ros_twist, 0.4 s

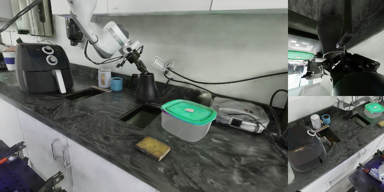R 776 -156 160, 40 -56 -72, 88 47 12, 9. Camera 6 -535 336, 83 43 -35, 48 -87 8

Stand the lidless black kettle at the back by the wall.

twist: {linear: {x: 0.124, y: -0.089, z: -0.024}, angular: {x: 0.00, y: 0.01, z: 0.03}}
gripper: {position: 0.000}
